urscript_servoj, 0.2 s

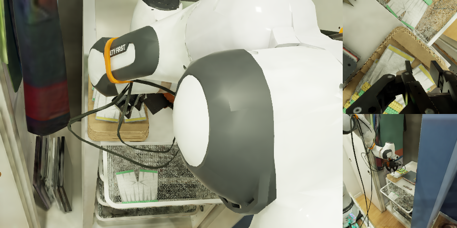R joints 2 12 6 -133 -1 147 -33, 521 73 117, 1 2 -100, -67 74 0, 33. Camera -10 184 885, 55 -22 -81, -9 -98 20
servoj([0.0296, 0.2043, 0.1002, -2.3209, -0.0112, 2.5639, -0.5760])
rq_move(160)

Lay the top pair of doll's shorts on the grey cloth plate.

servoj([-0.0029, 0.2892, 0.1364, -2.1885, -0.0523, 2.4919, -0.8908])
rq_move(159)
